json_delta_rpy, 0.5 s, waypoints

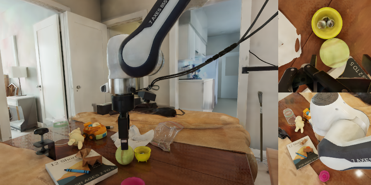R 530 199 73, -2 0 -100, -63 77 2, 84. Camera 200 554 297, 60 -80 -11, -80 -60 -3

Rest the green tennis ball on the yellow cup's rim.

{"arm": {"position": {"x": 5.6, "y": 0.5, "z": -39.2}, "rotation": {"roll": -0.5, "pitch": -1.0, "yaw": 1.0}, "grip": 0.92}}
